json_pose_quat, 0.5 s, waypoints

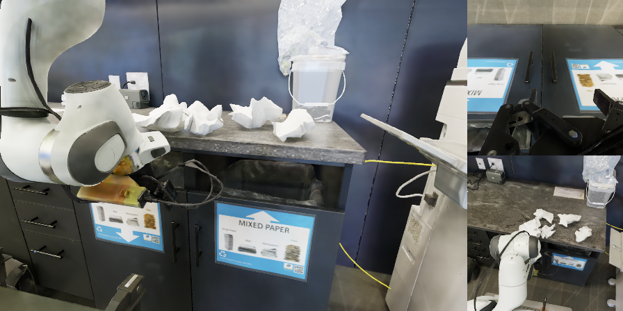R 515 75 -169, 44 0 -90, 0 100 0, 88. Camera 35 -250 151, 93 21 -31, 23 -97 2
{"arm": {"position": [0.515, 0.075, -0.169], "rotation": [0.226, 0.002, 0.974, 0.002], "gripper": 0.088}}

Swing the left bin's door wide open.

{"arm": {"position": [0.561, 0.072, -0.231], "rotation": [0.226, 0.003, 0.974, 0.001], "gripper": 0.063}}
